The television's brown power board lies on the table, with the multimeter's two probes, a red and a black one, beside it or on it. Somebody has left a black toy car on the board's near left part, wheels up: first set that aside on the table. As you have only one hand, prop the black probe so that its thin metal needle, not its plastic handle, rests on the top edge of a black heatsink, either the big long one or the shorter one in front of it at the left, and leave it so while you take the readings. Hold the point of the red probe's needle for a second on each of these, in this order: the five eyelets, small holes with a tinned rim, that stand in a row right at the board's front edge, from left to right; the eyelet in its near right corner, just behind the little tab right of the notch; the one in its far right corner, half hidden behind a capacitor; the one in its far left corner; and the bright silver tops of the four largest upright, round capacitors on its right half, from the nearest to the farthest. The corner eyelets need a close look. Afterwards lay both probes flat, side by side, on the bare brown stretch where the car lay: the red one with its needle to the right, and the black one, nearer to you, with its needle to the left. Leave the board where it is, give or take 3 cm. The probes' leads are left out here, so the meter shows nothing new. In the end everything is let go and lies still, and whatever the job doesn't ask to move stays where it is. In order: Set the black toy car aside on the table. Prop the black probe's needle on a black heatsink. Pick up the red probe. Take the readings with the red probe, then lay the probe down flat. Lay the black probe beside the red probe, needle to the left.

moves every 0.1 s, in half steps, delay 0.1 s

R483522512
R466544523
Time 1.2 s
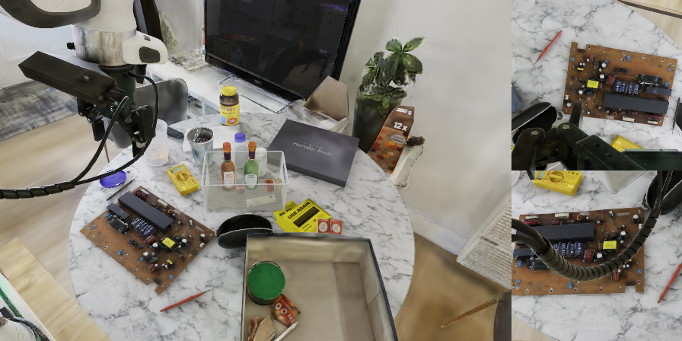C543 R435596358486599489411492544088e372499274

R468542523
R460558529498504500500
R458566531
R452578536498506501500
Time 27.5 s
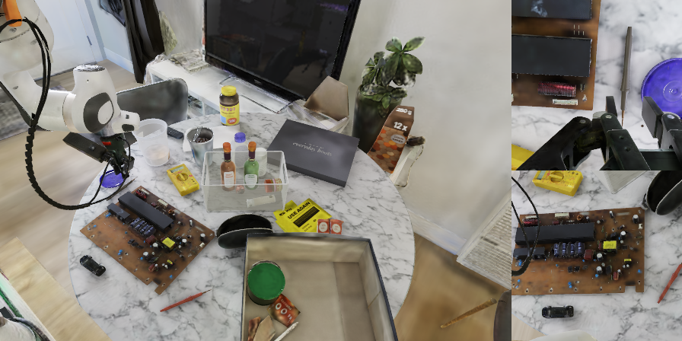C543 R395674423497600498415498553032e394522348

R506526528506502491500
R506528526506502491500
R505528524506500493500
R504524519506500493500
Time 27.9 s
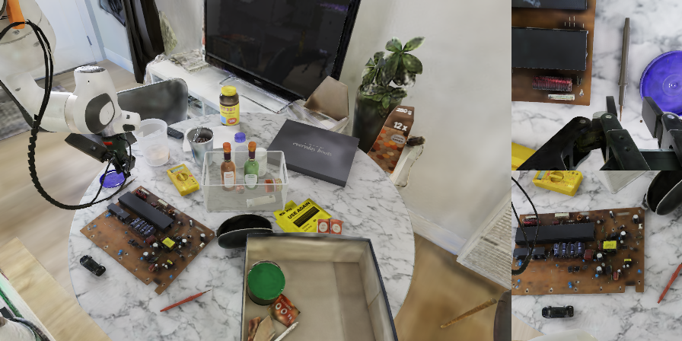C543 R395675425498600499416498554032e394524349

R504520517504500493500
R504518515504500493500
R504516515504500493500
R504516515504502493500
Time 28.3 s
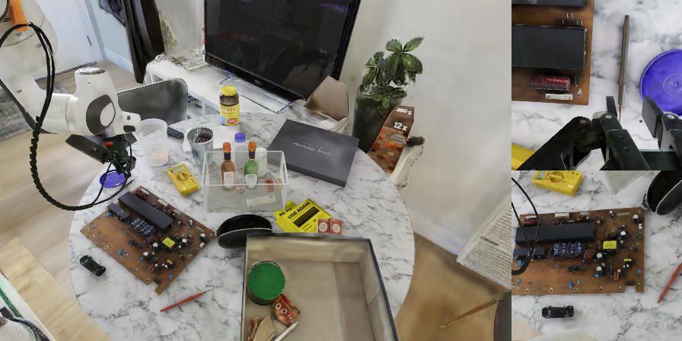C543 R395676425498600499415499553032e394525350

R503514513503502495500
R500512508
R501506504
hold
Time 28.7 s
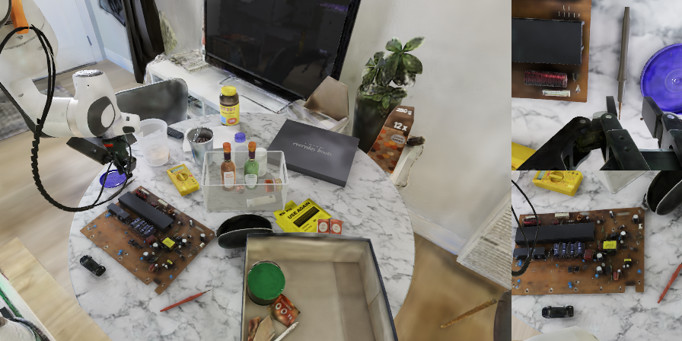C543 R396678427500600501416500554032e393526351

hold
R502496499
R500496498
R499496498
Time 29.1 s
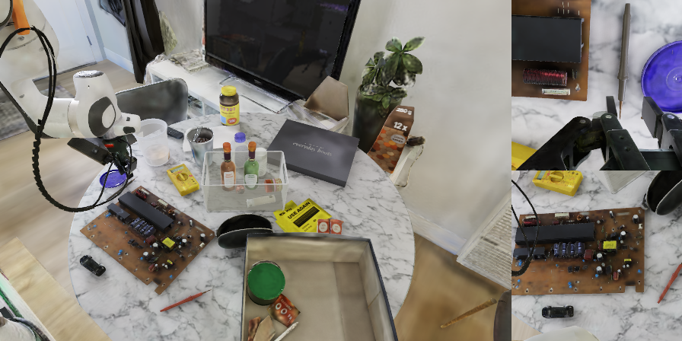C543 R396679428501600501416500554032e392527352

R499496498
R499496498
R499496498
R499496498
R499496498
R499496498
R499496498
R499496498
R499498498
R499498496
R499498496
R499500496
R499514494
R499528494
R499530494
R500536498
R501540502
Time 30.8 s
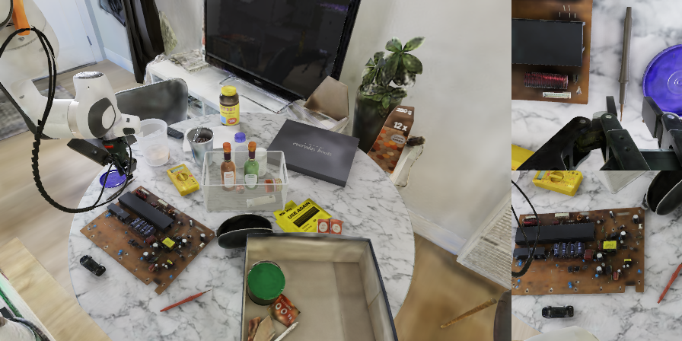C543 R396680426501600500416500554032e392527352

R501538504
R502538507
R504536509
R505532512
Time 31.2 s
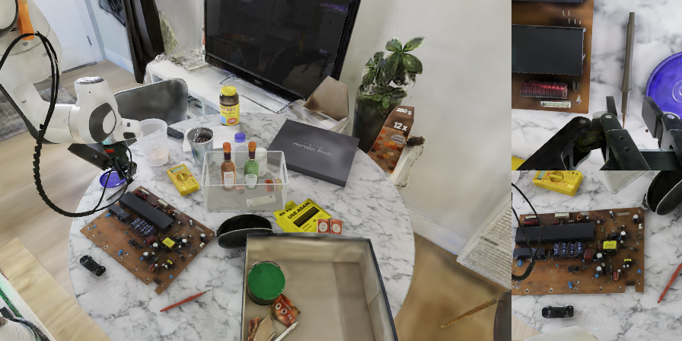C543 R395683425500600500416500554032e393528353

R505530514
R506528516
R506526516
R506524516
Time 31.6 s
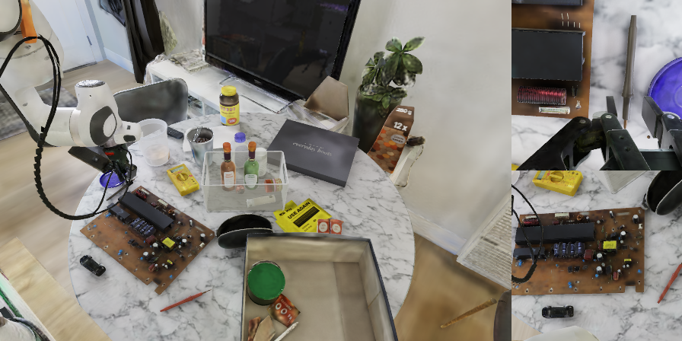C543 R395685425500600500416500554032e393530354

R506524516
R508522516
R508522516
R508522516
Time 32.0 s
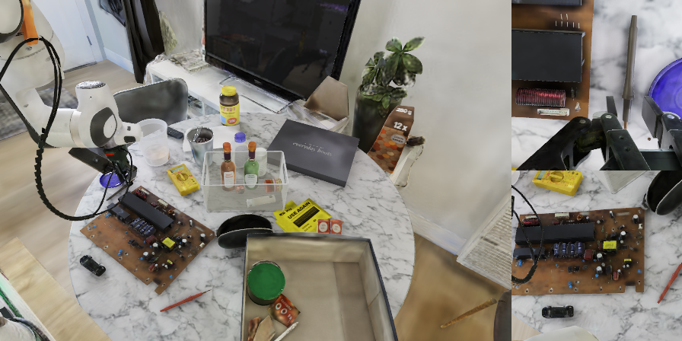C543 R395685425500600500416500554032e393530354

R508522516
R508522516
R508520516
R507518514
R504514509
R501506506
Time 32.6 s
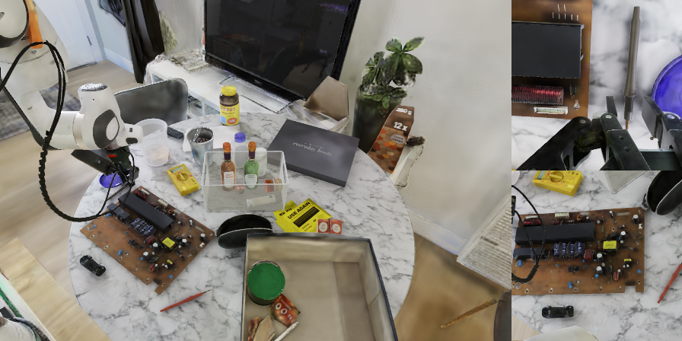C543 R396688426500600501416500554032e393532356

hold
R498496501
R499496498
R499498496
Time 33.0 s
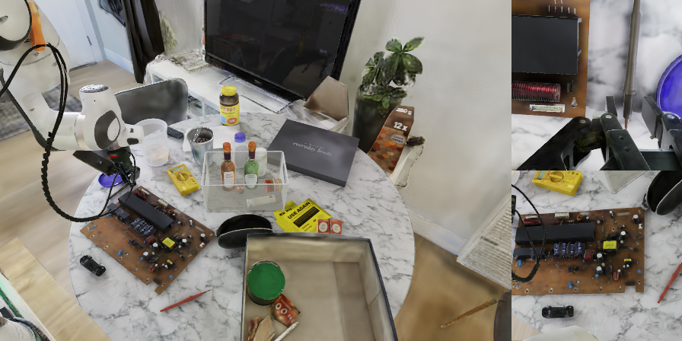C543 R396688427501600501416500554032e393533356

R499498496
R501498496
R501498496
R501498496
R499498496
R499498496
R499498496
R499498496
R499498496
R499498496
R499498496
R499498496
R499496498
R500496498
R500496500
R500496500
R500496500500500502468
R500496498500500502468
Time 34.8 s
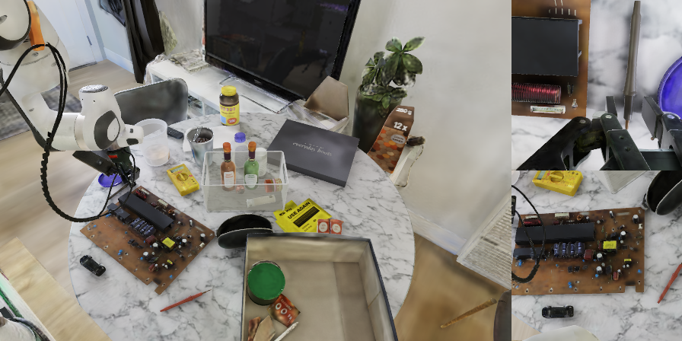C543 R396688427501600501416500554030e393533356

R500498498500500502471
R499498498500500502481
R499500498500500502489
R498500500500498502490
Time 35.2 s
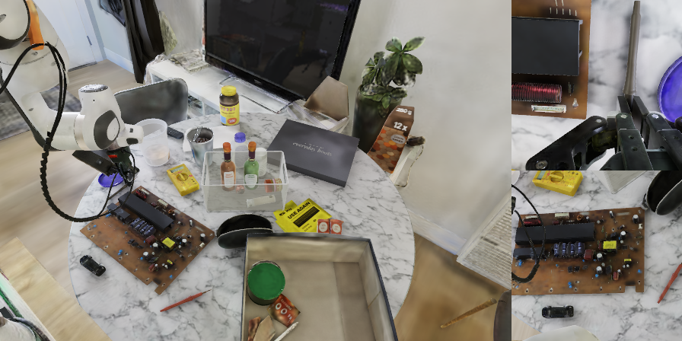C543 R396688427501600501416500554010e393533356

R498500500500498502490
hold
hold
hold
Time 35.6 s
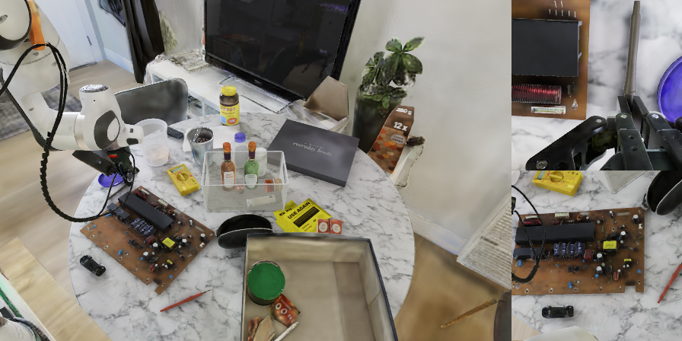C543 R396688427500600501416499554010e393533356

hold
hold
hold
hold
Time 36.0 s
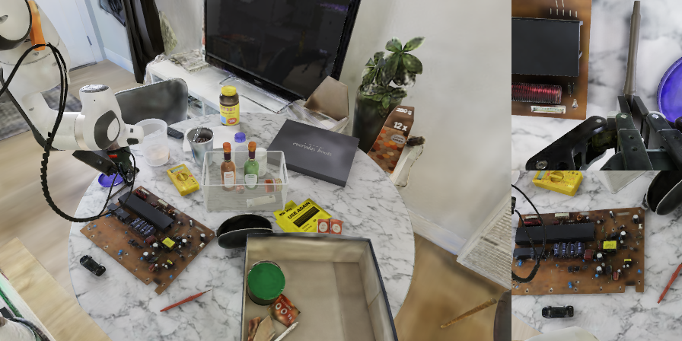C543 R396688427500600501415499553010e394533356

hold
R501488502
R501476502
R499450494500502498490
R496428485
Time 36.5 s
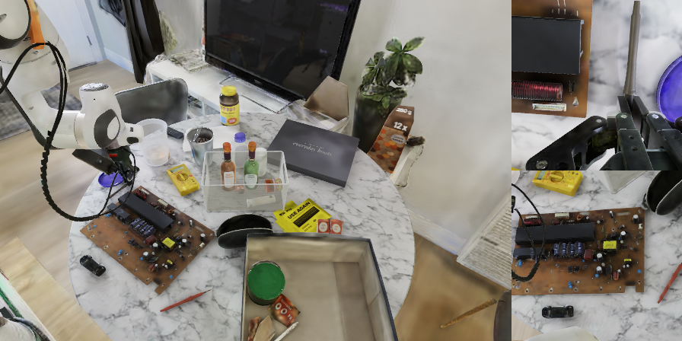C543 R396687427500600501415500553010e393531355

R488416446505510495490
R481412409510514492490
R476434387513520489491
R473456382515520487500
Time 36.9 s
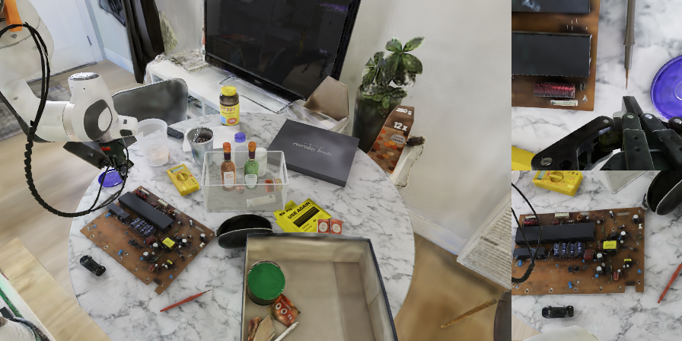C543 R395677421502600502417500555000e391523348

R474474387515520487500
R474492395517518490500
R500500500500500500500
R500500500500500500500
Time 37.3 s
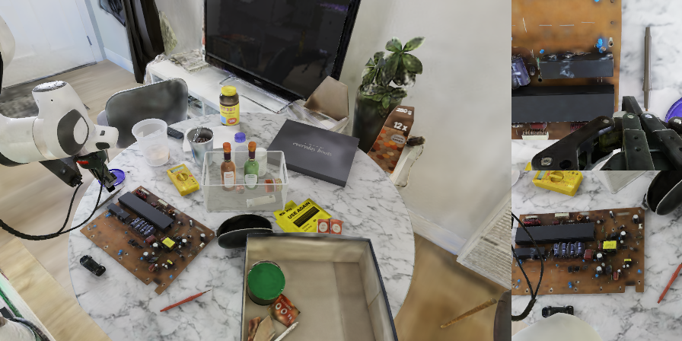C543 R392674404508600506421503561000e384515341

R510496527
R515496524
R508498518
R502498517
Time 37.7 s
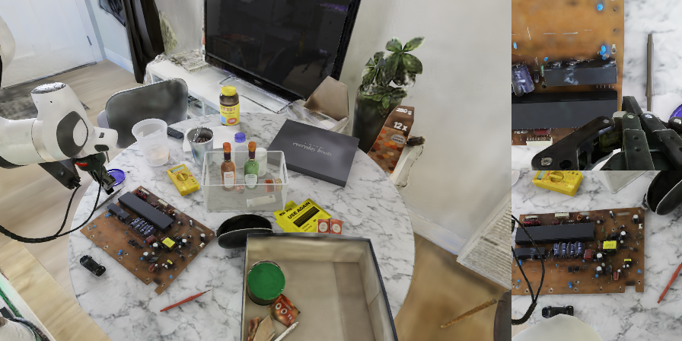C543 R392674404507600505421502562000e385515340

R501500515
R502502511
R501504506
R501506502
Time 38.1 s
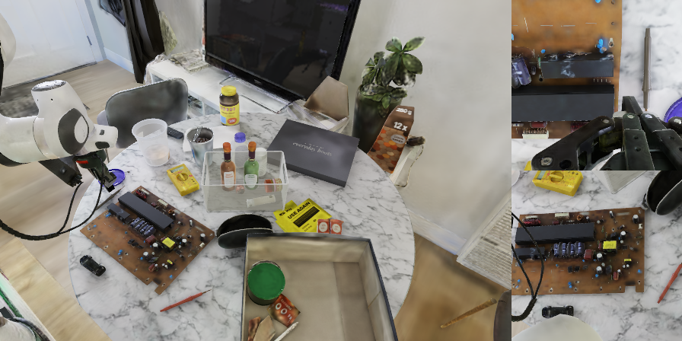C543 R392673406508600506420502560000e385515340

R500506500
R500506500
R500506500
R500504502
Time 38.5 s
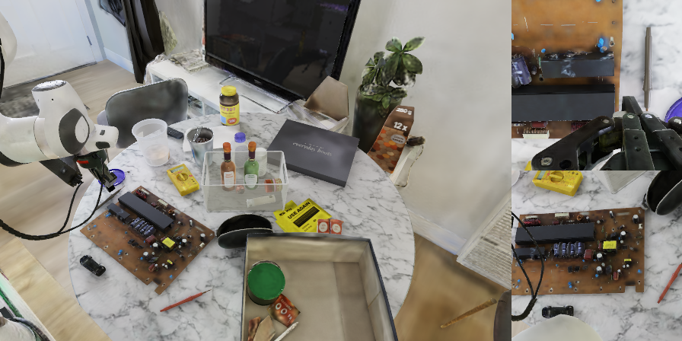C543 R392673406508600506421503561000e385515340

hold
hold
hold
hold
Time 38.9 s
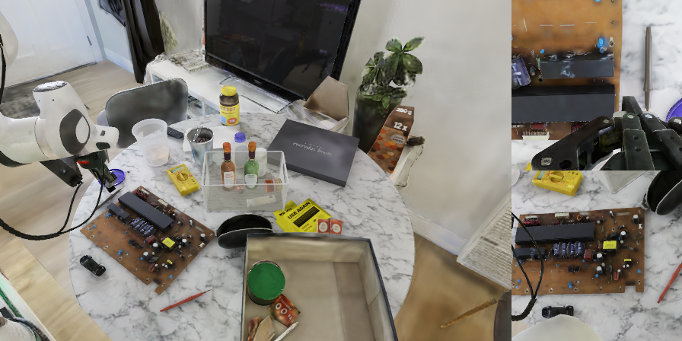C543 R392674406508600506421503561000e385515341

hold
R494500523497492503500
R492502543497486505500
R494502544495486505500
R497512545494486507500
R496518540492486506500
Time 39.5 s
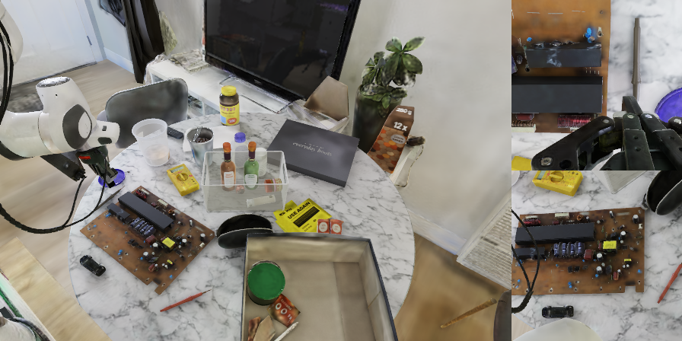C543 R391673411506600505419502558000e387517342

R495522538492486506500
R494522534494488507500
R494522525494490507522
R494522517495492505522
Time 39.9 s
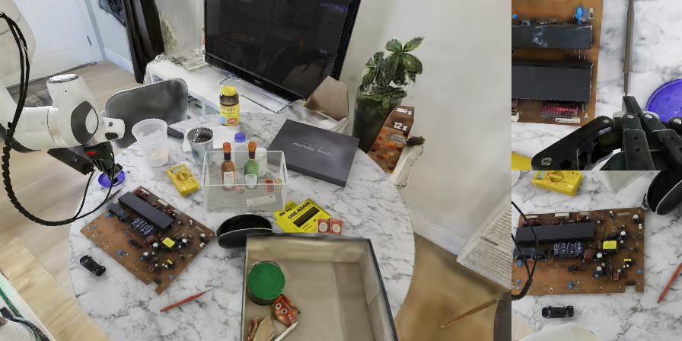C543 R391675416504600504416501554002e389520345

R495522511497492505519
R496522509497494505510
R495516505497494505500
R497516503497496503500
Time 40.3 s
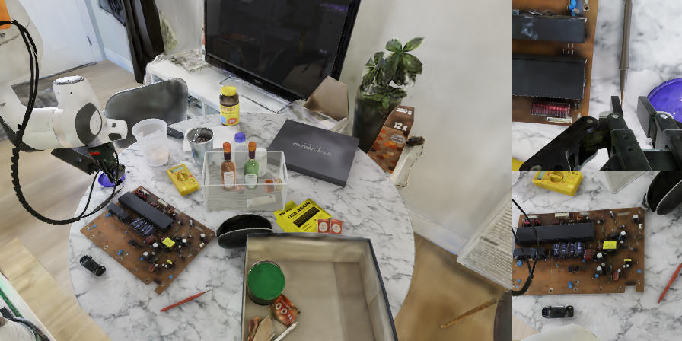C543 R390678418503600503414501552022e390522348

R497516503
R498512501
R498510500
R498506500
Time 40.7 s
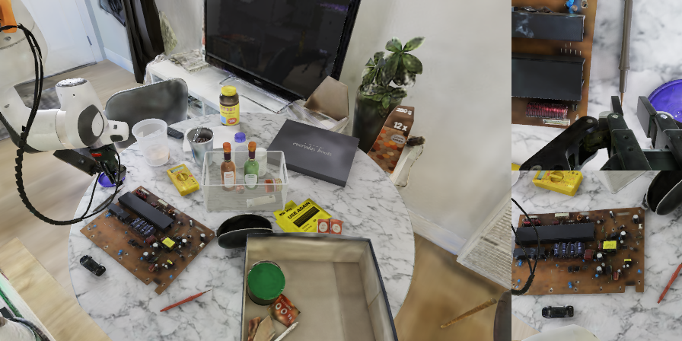C543 R390680419502600502414501551022e391524349

R498502500
hold
hold
hold
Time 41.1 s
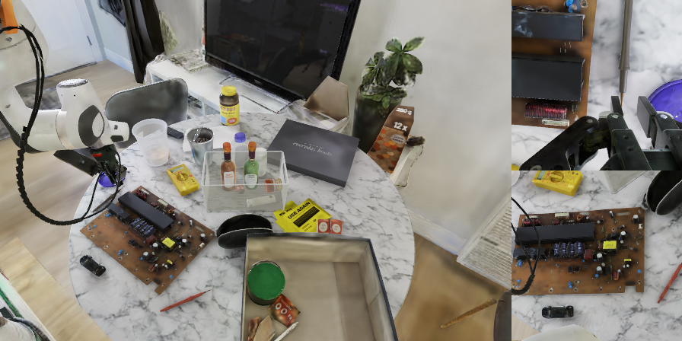C543 R390680419502600502414501551022e391524350

hold
R496502499
hold
hold
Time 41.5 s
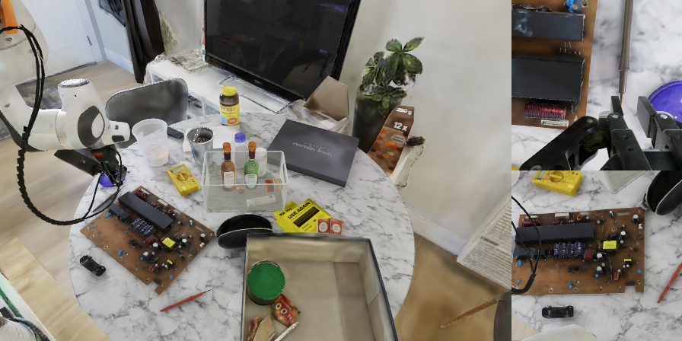C543 R390680419501600502414500550022e391524350

hold
hold
R504500499
R504500499
hold
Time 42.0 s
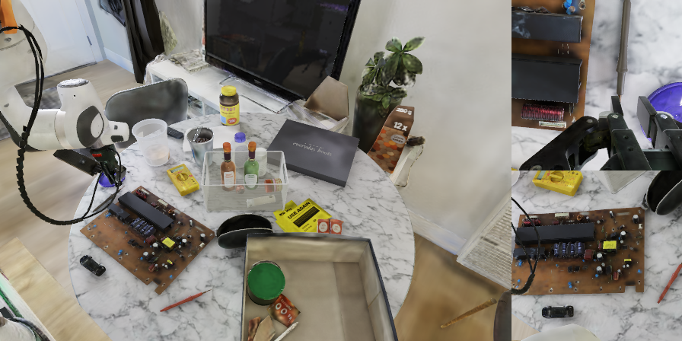C543 R390680419501600502413500550022e390524350

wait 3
R496508493
R493518486500500502500
R493518486
R495522488
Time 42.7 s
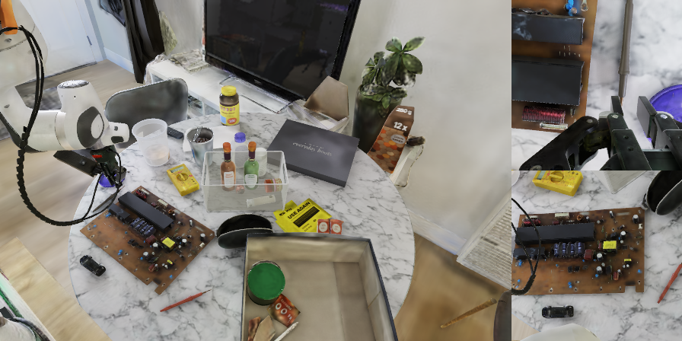C543 R390682418501600501413501550022e390525350

R496522493
R497516497
R498516501
R497516505
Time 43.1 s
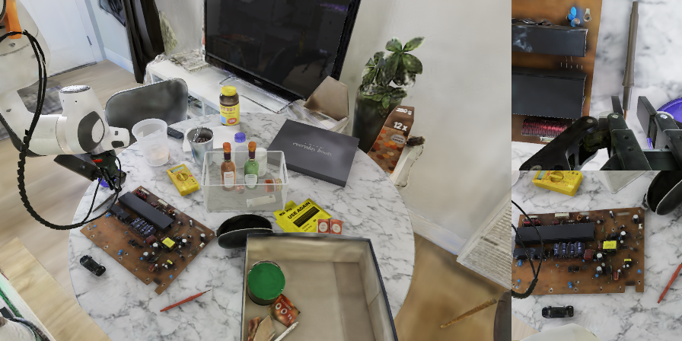C543 R389684416501600499413501550022e390526352

R499516506
R498514508
R498512510
R498510510
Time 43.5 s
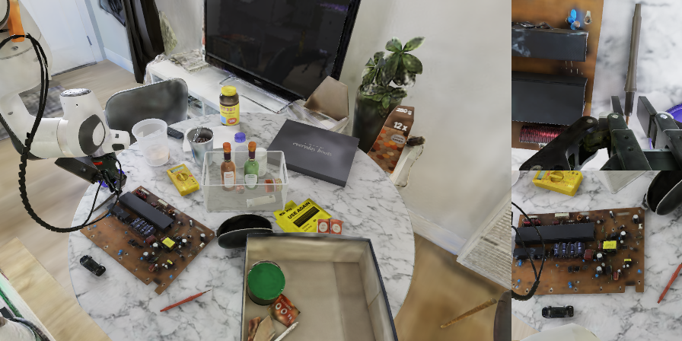C543 R389686415501600499413501550022e390527352

R498508510
R498508510
R500506510
R500506510
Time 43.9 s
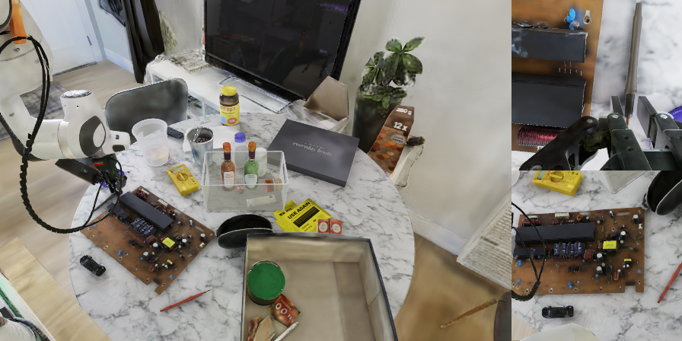C543 R389687416501600499413501550022e390528353

R498506510
R498506508
R498504508
R498504508
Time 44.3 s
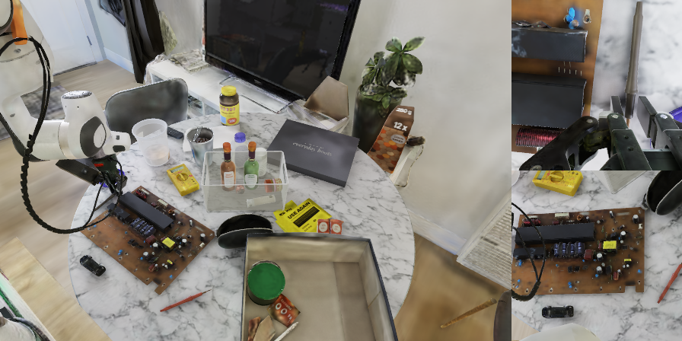C543 R389688416501600499413501550022e390529353

R498502508
R498502510
R499502506
hold
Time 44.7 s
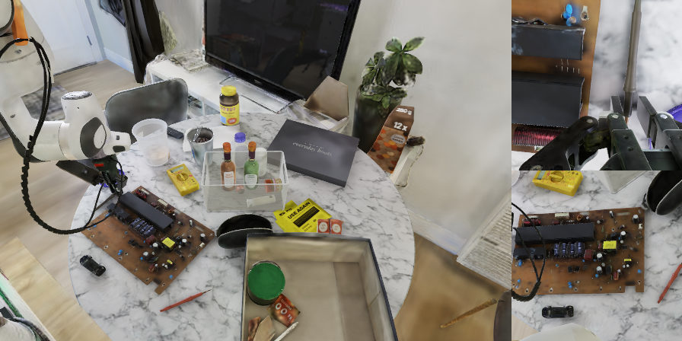C543 R389688417500600500413500550022e390529354

hold
hold
hold
hold
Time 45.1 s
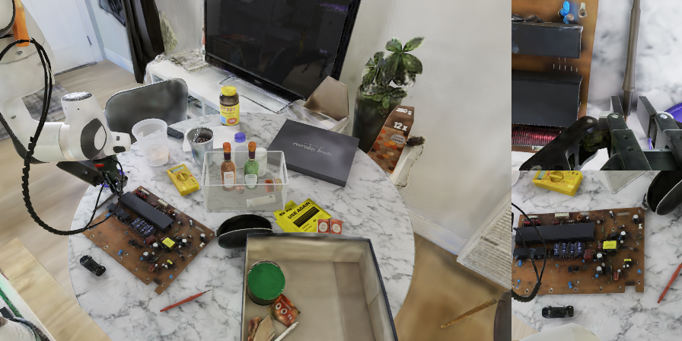C543 R389688417500600501413500550022e390529354

R500498498498502500478
R500498498498502500478
R500498498498502500481
R499498498498502500490
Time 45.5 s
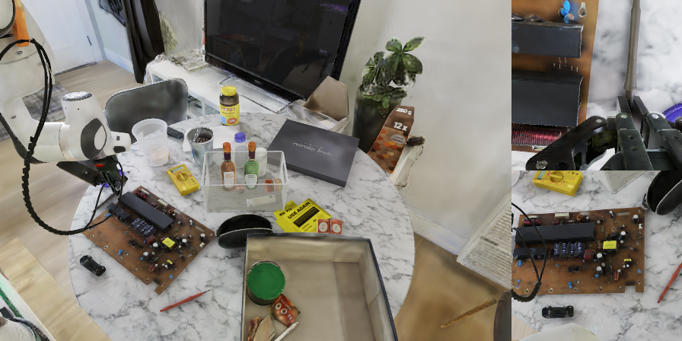C543 R389688417500600501413500550010e390529354

R499498498498502500491
R499498498498500500491
hold
hold
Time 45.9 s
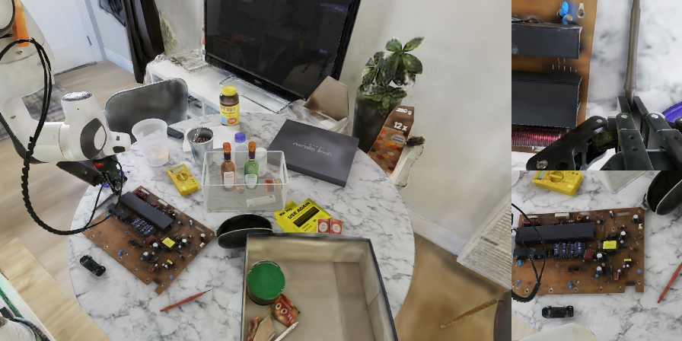C543 R389688417500600501414500551009e390529354

hold
hold
hold
hold
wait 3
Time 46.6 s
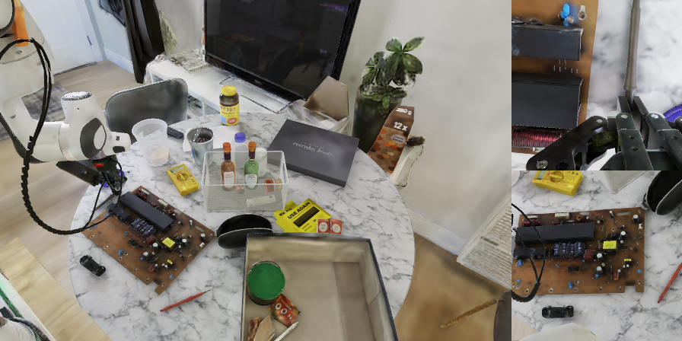C543 R389688417501600500414500550009e390529354

hold
R501486502
R501474502
R501448496502502499491
R499424487
R498410448510512494491
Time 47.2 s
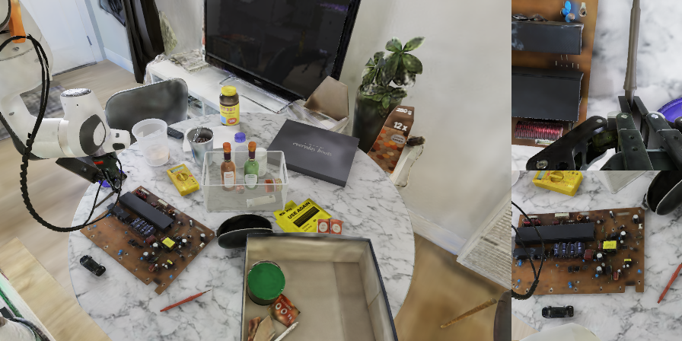C543 R389685417501600501414501551009e390527352

R497404409513522489491
R495432384517526488491
R491458376522526487491
R488482390521522491491
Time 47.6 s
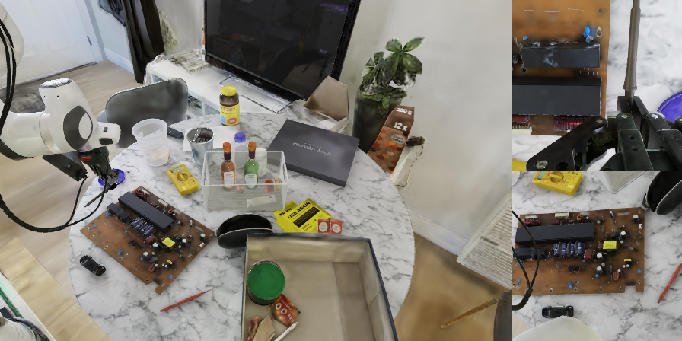C543 R391675409508600505419504559009e384517343

R488504406518518494491
R488516429517514498491
R494520447515512497491
R500526467513508499491
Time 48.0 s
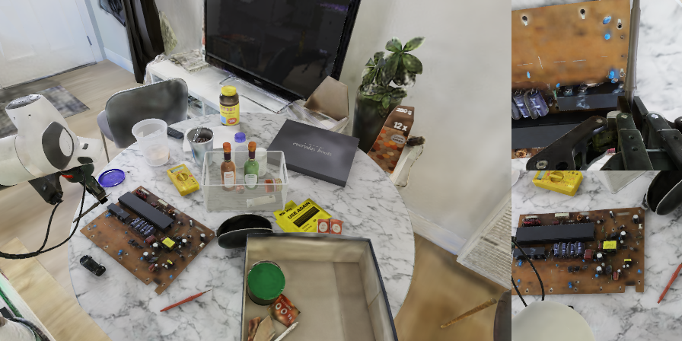C543 R389675395513599510426503567009e374514339

R501530480511506498491
R504528491508502500491
R504526499506502499491
R503524503
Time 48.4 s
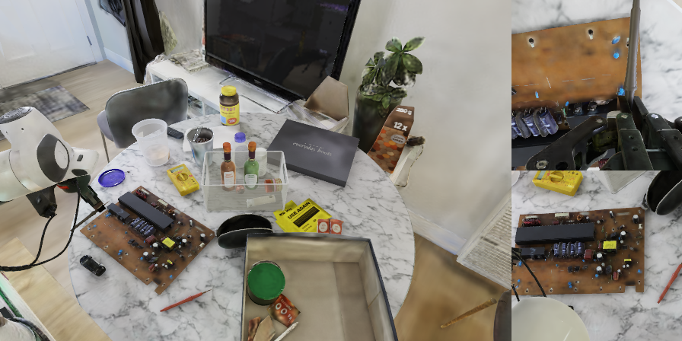C543 R389678390515598513428502569009e369516340

R503520505
R502518509506500501491
R500518510506500501491
R499518512506500501491
